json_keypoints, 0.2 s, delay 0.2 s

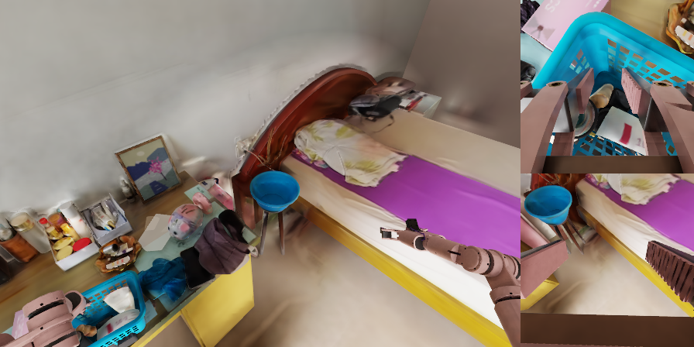R 577 -459 142, 73 0 -68, 0 -100 0, 81. L 313 525 123, 23 42 -88, 88 -47 1, 33. Base. Camera 58 -1 868, 75 1 -66, -1 -100 -1
{"right": {"points": [489.2, -459.5, 224.3, 577.0, -408.8, 142.5, 576.8, -510.1, 142.2]}, "left": {"points": [286.0, 474.4, 228.1, 336.8, 512.5, 122.9, 289.9, 537.3, 122.6]}, "base": [0.0, 0.0, 0.000]}

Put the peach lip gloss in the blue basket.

{"right": {"points": [489.3, -459.5, 224.4, 577.2, -408.7, 142.7, 576.9, -510.1, 142.4]}, "left": {"points": [295.1, 497.7, 296.0, 333.1, 511.5, 179.9, 285.6, 536.8, 179.8]}}
